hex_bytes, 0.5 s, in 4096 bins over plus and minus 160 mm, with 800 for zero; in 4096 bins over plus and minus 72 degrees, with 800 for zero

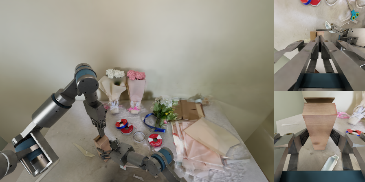R -188 677 391, -69 50 52, 60 0 80, 54. L -179 570 393, 0 100 1, 80 0 -60, 0. Base. Camera 806, 0 61 80, 100 0 0

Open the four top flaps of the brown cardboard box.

80580280080080080073C7AF8168FE7ED7F77EDFFF800800800
